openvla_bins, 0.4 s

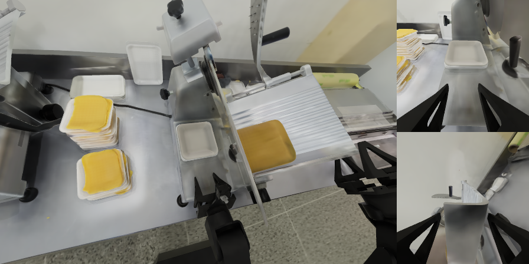R 370 50 352, -18 -88 44, 29 37 88, 92. L 22 144 444, -29 -63 72, 96 -14 26, 57. Camera 580, 18 -47 -86

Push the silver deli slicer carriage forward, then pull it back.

126 120 132 128 128 129 216 128 128 128 128 128 128 147
